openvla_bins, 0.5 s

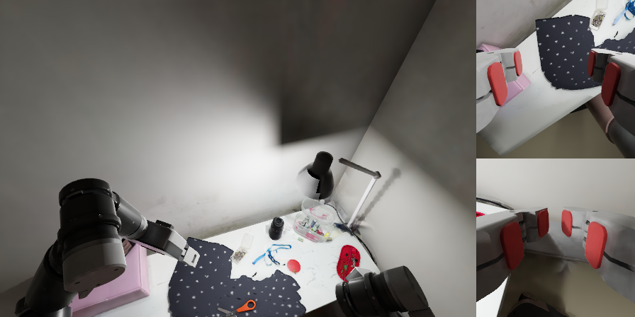R 485 412 666, 69 38 62, 41 50 -76, 25. L -182 275 658, 5 54 84, 93 28 -24, 104. Base. Camera 905, 1 -69 -72

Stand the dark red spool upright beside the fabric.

128 128 128 128 128 128 60 128 128 128 128 128 128 254 131 136 138
